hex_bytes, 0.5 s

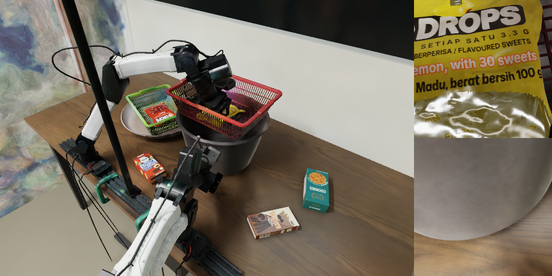R 7 638 607, 34 50 80, 85 20 -49, 89. L 50 515 779, 41 86 30, 67 -6 -74, 70. Camera 759, 1 64 77, 100 -1 0

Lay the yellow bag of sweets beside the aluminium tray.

8008008008008008000008018057FA7FA8027FA78B
